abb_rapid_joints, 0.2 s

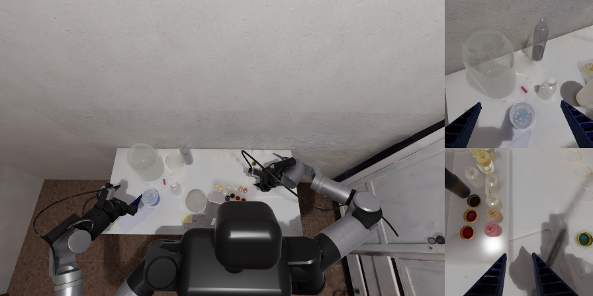R joints -61 -74 68 -113 -90 46 -118, 348 -137 82, 11 51 -86, 97 -22 -1, 34. L joints 65 51 70 -129 125 53 136, 245 418 291, 75 -31 -58, -38 -93 0, 103. Camera 47 31 1208, 40 1 -92, 1 -100 0
T_ROB_R: MoveAbsJ [-60.9,-74.4,68.1,-113.5,-90.2,46.4,-118.0], vmax, fine, tool0;
T_ROB_R: g_MoveTo 34.2;
T_ROB_L: MoveAbsJ [64.9,50.6,69.7,-129.5,125.1,52.9,135.6], vmax, fine, tool0;
T_ROB_L: g_MoveTo 103.3;

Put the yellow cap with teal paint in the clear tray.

T_ROB_R: MoveAbsJ [-62.7,-71.5,66.8,-108.5,-90.5,50.3,-118.2], vmax, fine, tool0;
T_ROB_R: g_MoveTo 34.3;
T_ROB_L: g_MoveTo 103.4;
